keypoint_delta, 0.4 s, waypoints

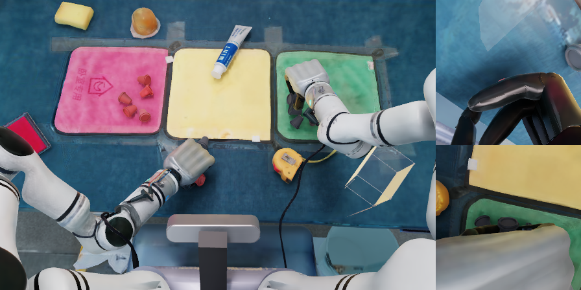R 178 811 489, -21 98 -3, -16 0 99, 25, tips -9 96 122, -22 118 147, -26 80 93, -40 82 78, -56 82 70. L -65 859 299, 16 98 -13, 66 -1 75, 26, tips 11 96 121, 31 119 144, 28 79 83, 42 83 73, 66 79 80. Camera 874, -2 91 41, 100 2 0

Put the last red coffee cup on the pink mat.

R551538525501500510505500487t500500500i500500500 L493469505491501491507501509
